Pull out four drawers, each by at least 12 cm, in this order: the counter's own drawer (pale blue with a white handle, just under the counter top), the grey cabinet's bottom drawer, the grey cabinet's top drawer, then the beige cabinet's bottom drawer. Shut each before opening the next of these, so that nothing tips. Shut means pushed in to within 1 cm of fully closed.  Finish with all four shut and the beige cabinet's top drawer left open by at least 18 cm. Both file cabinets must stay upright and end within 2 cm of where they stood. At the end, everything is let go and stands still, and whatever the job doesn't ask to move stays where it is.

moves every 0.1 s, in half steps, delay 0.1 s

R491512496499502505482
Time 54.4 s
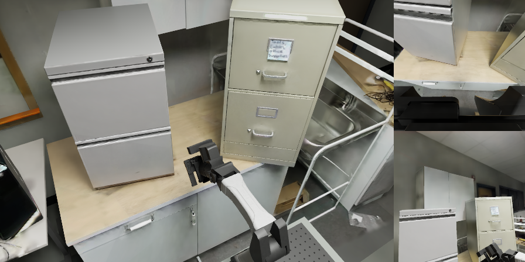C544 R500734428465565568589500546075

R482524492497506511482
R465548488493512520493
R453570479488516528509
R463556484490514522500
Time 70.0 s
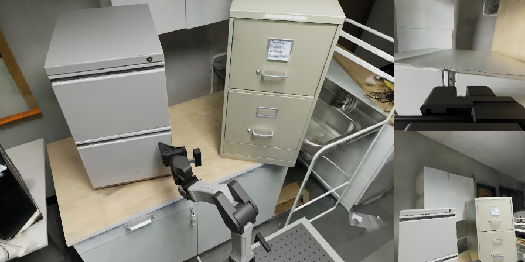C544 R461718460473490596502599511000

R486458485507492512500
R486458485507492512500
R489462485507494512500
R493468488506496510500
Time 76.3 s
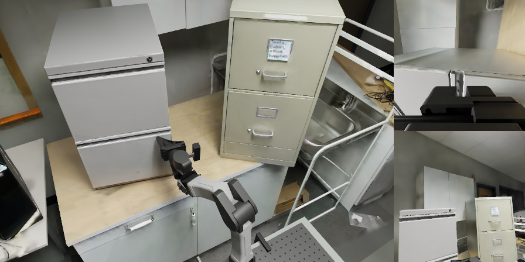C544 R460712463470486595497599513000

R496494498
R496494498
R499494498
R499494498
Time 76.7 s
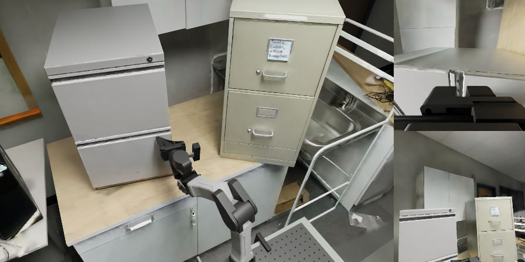C544 R459712463470486594497599513000

R499490503
R499488505505502501500
R499488510
R499494510
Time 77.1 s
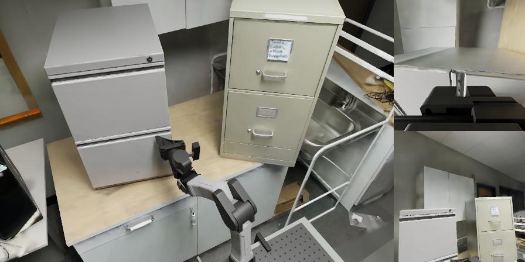C544 R459710463469485594495599514000

R500496512
R503496512
R501494513
R501496513
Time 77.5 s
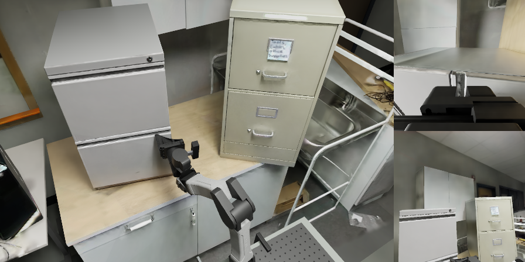C544 R459710465470484594495599515000

R498498513
R498500513
R498502508
R500502504
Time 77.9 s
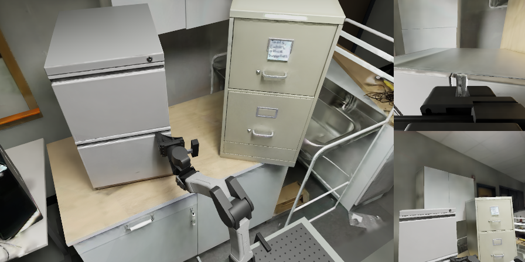C544 R458710467470484594495599515000

hold
hold
R501504502
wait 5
R499502505
R496502509
R495502512
R495502512
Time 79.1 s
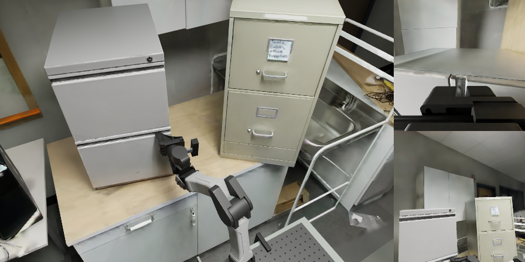C544 R458710468470484594495599516000

R496502509
R498500508
R499500503499498498514
R500500500499498498512
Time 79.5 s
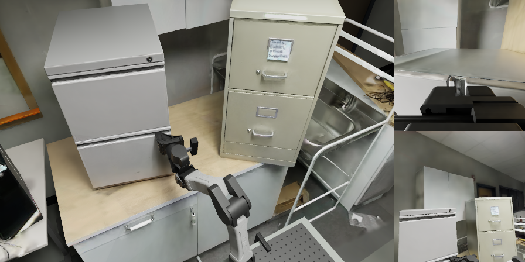C544 R458710470471483594495599516000

R500500500499498498528
R499506498496500498521
R499506498496500498521
R500504500497500499520
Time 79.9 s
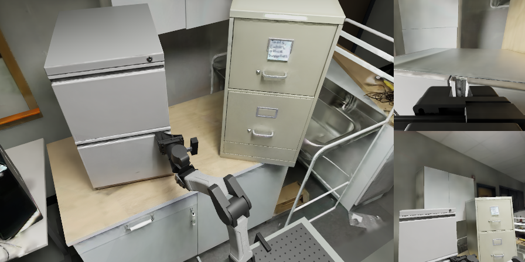C544 R458710470470483594495599516008

R503504489497500499520
R506504478497500499520
R512506456497500499520
R517500434498500501514
R525502412497500499514
R527502399497500499514
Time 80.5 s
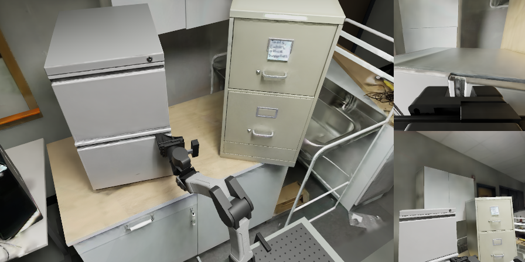C544 R459710465470483594495599516014

R523502417498502501515
R523502417498502501515
R524502414498502501514
R524502421498502501515
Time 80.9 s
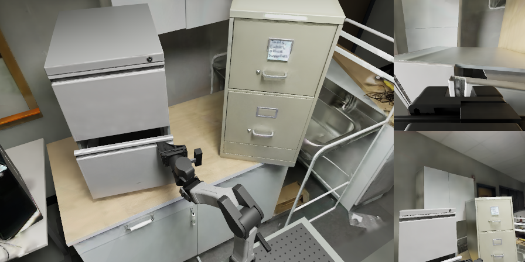C544 R461710453469484594496599516014

R522502422498502501515
R521502432500502500515
R520502435500502500515
R519502441500502500515
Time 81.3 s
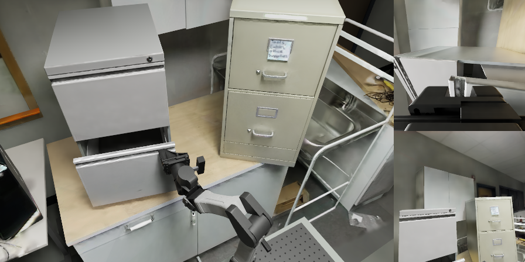C544 R464710443469484594496599516014

R517502449500502500515
R515502454500502500515
R514502460500502500515
R514502460500502500515
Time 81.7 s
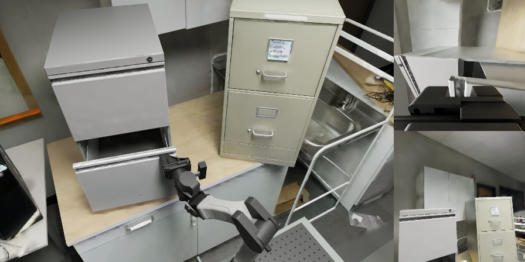C544 R465710438470484594496599516014

R512502465500500500515
R512502465500500500514
R512502465500500500514
R513502467500500500515
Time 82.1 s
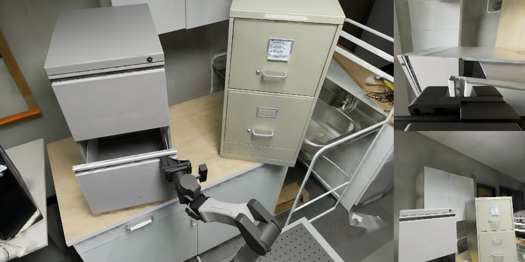C544 R466710435470484594496599516014

R511502471500500500515
R509502476500500500515
R510502481500500500515
R510502481500500500515
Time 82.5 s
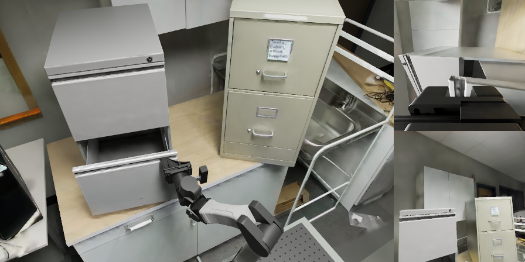C544 R466710434470484594496599516014

R510502481500500500515
R510502481500500500515
R509502479500500500515
R509500479500500500515
R507500492500500500515
R504500502500500500515
R496500530500500500515
R490498554500500500515
R481498578500498500515
R480496588500498500515
R482496577500498500515
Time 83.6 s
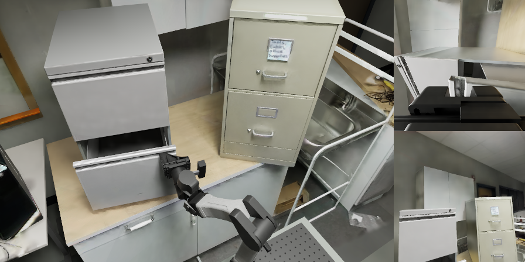C544 R464710442471484594496599516014

R483496575500498500515
R483496575500498500515
R485496562498498501515
R486496559498498501515
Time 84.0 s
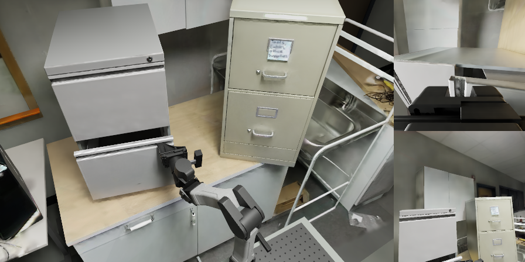C544 R461710455470483594496599516014

R489496548498498501515
R491496540500498500515
R492496537500498500515
R493496532500500500515
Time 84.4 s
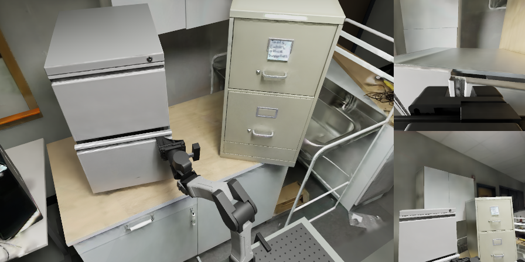C544 R459710463470484594496599516014

R494496529498500501515
R494496526498500501515
R494496522498500501515
R496496521500500500515
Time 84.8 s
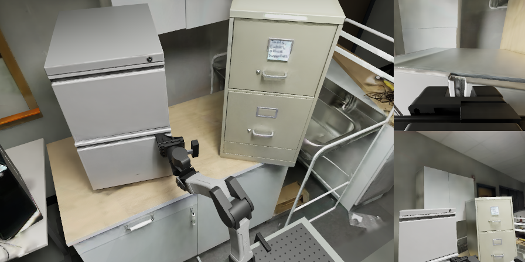C544 R458710467470484594496599516014

R497496515500498500515
R496496516500498500495
R496496516498498501495
R496496514
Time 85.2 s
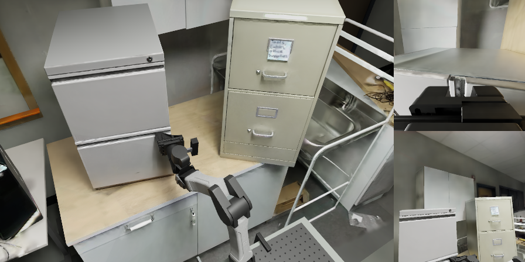C544 R458710469470484594496599515009

R499492510
R498492508
R498492508
R498492508
R498492508
R498492508
R498492508
R498492508
R502494492
R505496476
R512496456
R518496436
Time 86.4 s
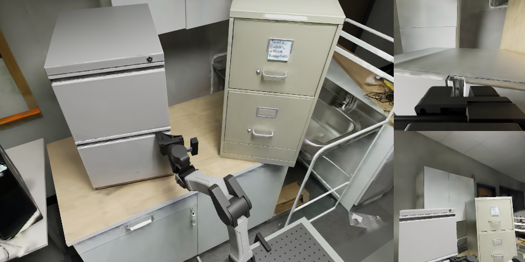C544 R458711469470484594496599515006

R534492432487496505500
R539488436475492508500
R553482455466490513500
R562482467460488514500
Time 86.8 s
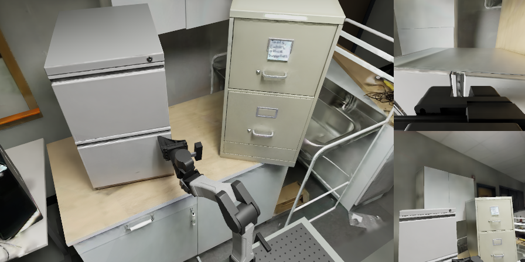C544 R463708460467490594493599508007

R567498489454486513540
R563514501449484511540
R544514500447480512540
R532508491446478515533
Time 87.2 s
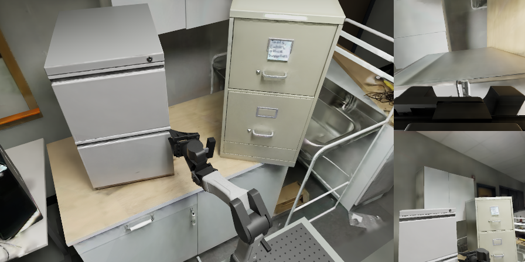C544 R475707463465507593488599488055

R511502496455480514520
R497498506466482513505
R482502517477488509500
R476518530482492506500
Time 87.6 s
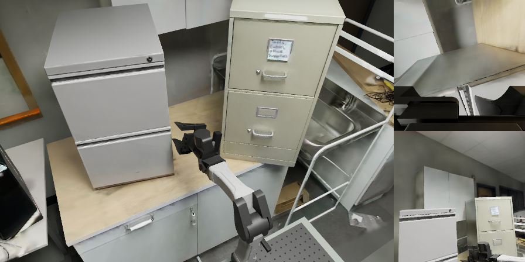C544 R477704466458517589483595474075

R465532520483494503500
R459526510487498501500
R460510498492498502500
R457496493
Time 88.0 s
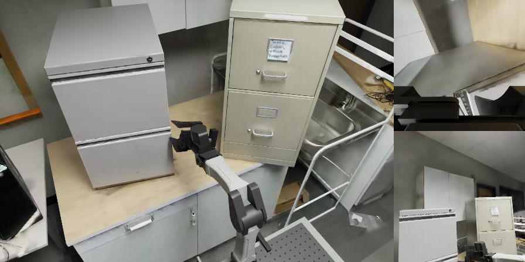C544 R473709471456523587484593467075

R468492497
R468494500
R468490497506490506500
R470484492514486508500
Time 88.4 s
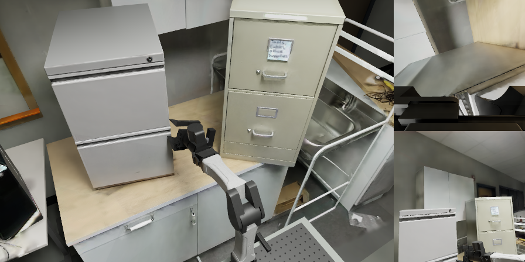C544 R472708472458523588483593467075

R469488490523486508500
R469492490531486505500
R468500489537488497500
R469508486541488490500
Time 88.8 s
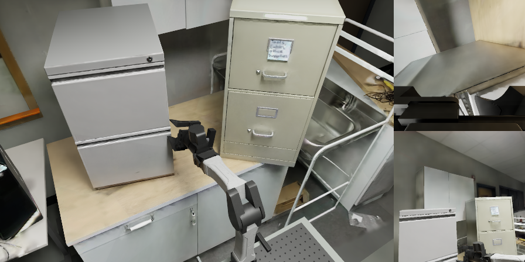C544 R472708472456519588482594471075

R469510486544490488500
R469512483549492485500
R469520483551492484500
R472530484552494482500
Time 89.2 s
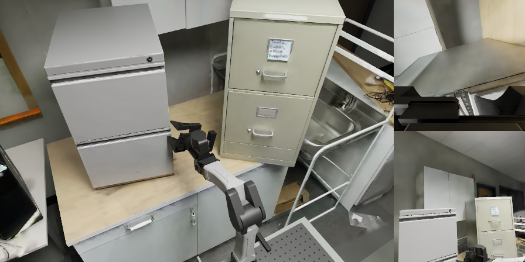C544 R472708471455506589479596483074

R472536484552496482500
R473542486551498480500
R472546488548500479500
R474548492543502478500
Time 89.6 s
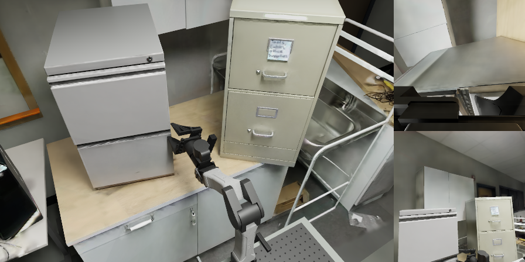C544 R473708468454486588475597502075

R475550496537504476500
R473550497530506476500
R493522492523508484500
R514494488518508492500
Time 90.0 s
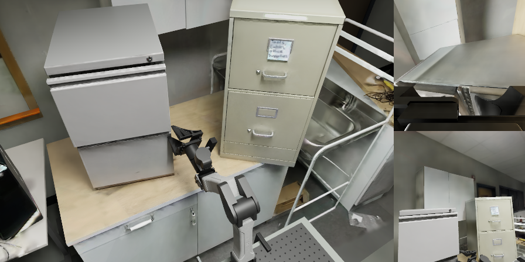C544 R473708467454471584472594517075

R524490490513504486500
R533486490510502481500
R534474492506498478460
R534460494501496478460
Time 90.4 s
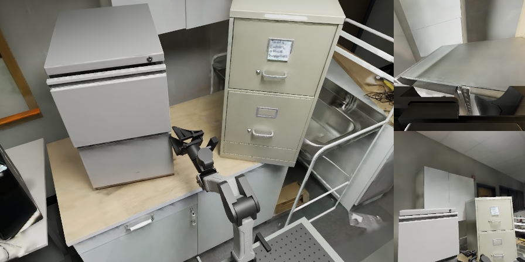C544 R476708467453471583478595521060

R519450496501492478460
R500442496500488479462
R486450496499486478484
R481464499496486477500
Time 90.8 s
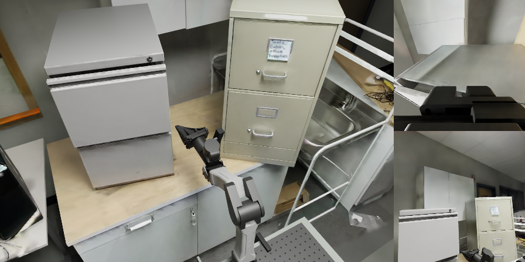C544 R479700470448474581486597522000

R476480502493488476500
R473490506490488476500
R471504505492492482500
R468518505492494486500
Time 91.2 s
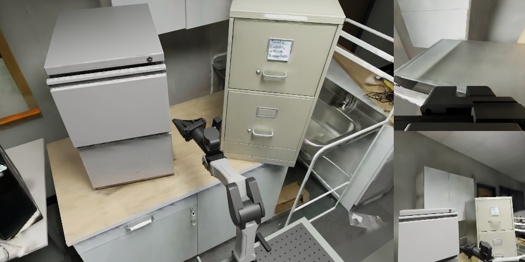C544 R476694471442478579493597522000

R467532503491496492500
R464534502489494493500
R459522489493488495500
R460508479498484497500
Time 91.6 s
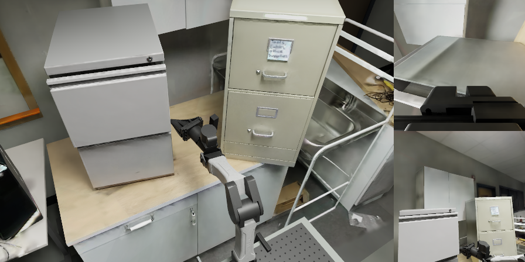C544 R472697472439484578497598518000

R456502468501478497500
R446502455500472496500
R439500434501462495500
R433496412502454496500
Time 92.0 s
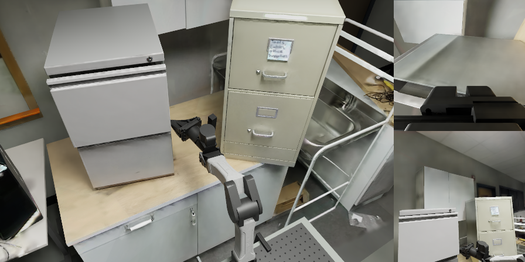C544 R471697472438484577497598518000

R436492389504452495500
R437488368504448495500
R438488369504450495500
R447490348502450492500
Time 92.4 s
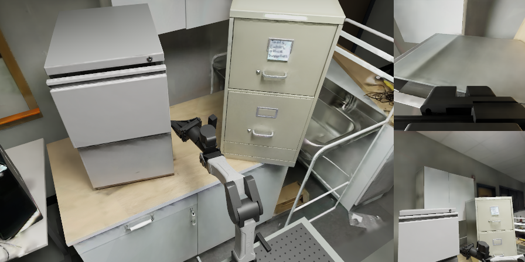C544 R472697470438484577497598518000

R442488360503452494500
R450488342500452493500
R445486361503454494500
R443486374503454494500
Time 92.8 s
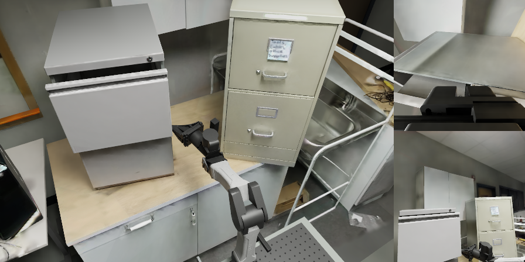C544 R473698463437486576497599516000

R447486362503454494500
R453486347501456495500
R452486350503456494500
R447484364503456494500
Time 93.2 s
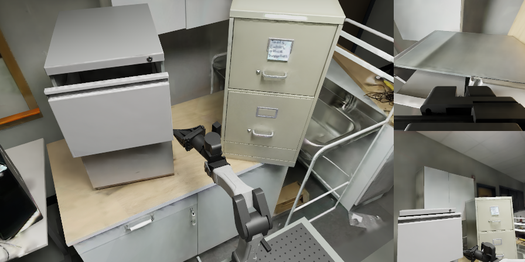C544 R475698455436489576499599513000

R447484369504456495500
R448484366505456497500
R452484357505456497500
R452484361504456495500
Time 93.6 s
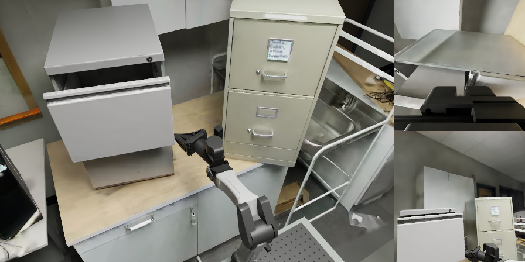C544 R476698451436491576501599512000

R449484372505456497500
R447484381505456497500
R448482382506458499500
R448482382506458499500
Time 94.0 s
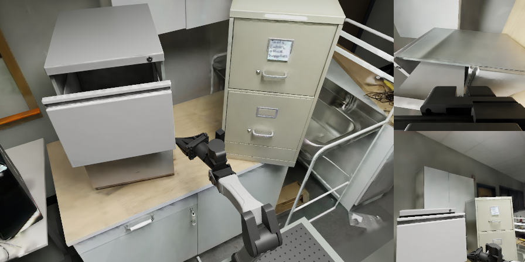C544 R478698446435493576502599510000

R448484382506458499500
R448482382506456499500
R446482388507456500500
R447482392507456500500
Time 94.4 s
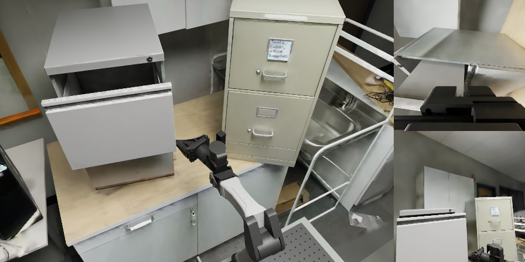C544 R478698443436494576503599510000

R445482398507456500500
R444482400507456500500
R444482400507456500500
R444482400507456500500
R444482400507456500500
R444482400507456500500
R444482400507456500500
R456482424504468502500
R468484449502478503500
R479486473498490504500
R490486494496500505500
R520486498496514505500
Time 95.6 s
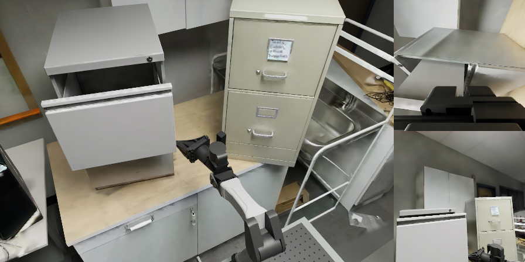C544 R478698443436495576503600509000

R551486500498526504500
R552488498498524504500
R554490466500530504500
R550502443498534504500
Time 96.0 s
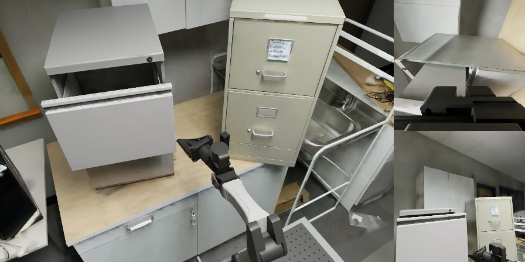C544 R483695443442494581503599510000

R539514447494528501500
R525510439494528501500
R517514437496532500500
R513530451492526498500
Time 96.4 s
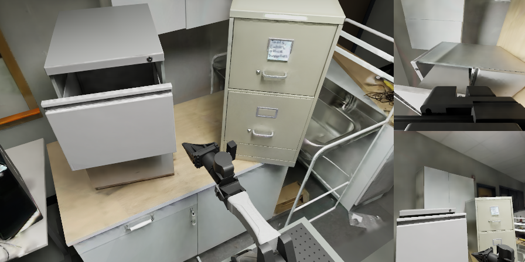C544 R487692433452491587501599511000

R496530465491528496500
R481526483493532495500
R454530497493528495500
R449526516494528494500
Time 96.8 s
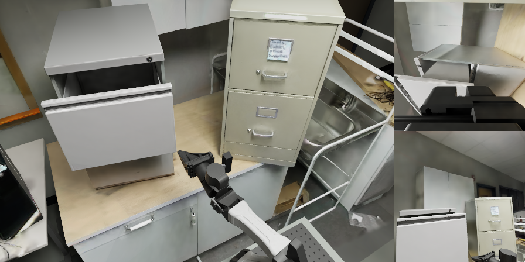C544 R481694425459492591502599510000

R472514544496528498500
R489490548502522503500
R503468537508516509500
R506460527510508510500
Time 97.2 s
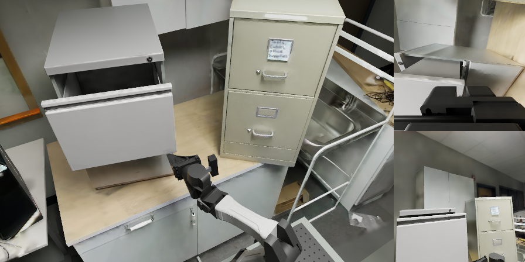C544 R473701431466499594509600504000

R504466530509506508500
R502472538507504508500
R496472560507506508500
R490472575507504508500
